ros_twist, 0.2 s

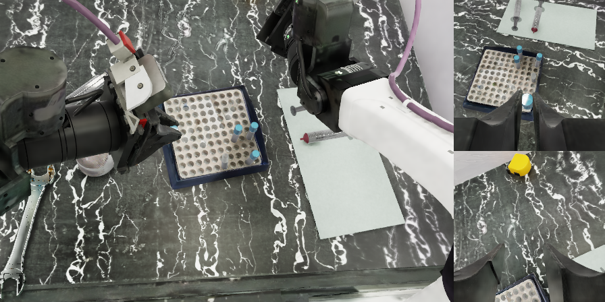R 498 -151 187, 93 -5 -37, -17 -94 -29, 45. L 265 20 228, 42 -86 -29, -90 -44 0, 14. Camera 23 15 703, 41 -13 -90, 1 -99 14

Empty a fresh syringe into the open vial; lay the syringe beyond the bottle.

right_twist: {linear: {x: -0.060, y: -0.170, z: -0.118}, angular: {x: 0.48, y: 0.93, z: -0.49}}
right_gripper: {position: 0.044}
left_twist: {linear: {x: 0.000, y: 0.000, z: -0.001}, angular: {x: 0.00, y: -0.01, z: 0.00}}
left_gripper: {position: 0.000}
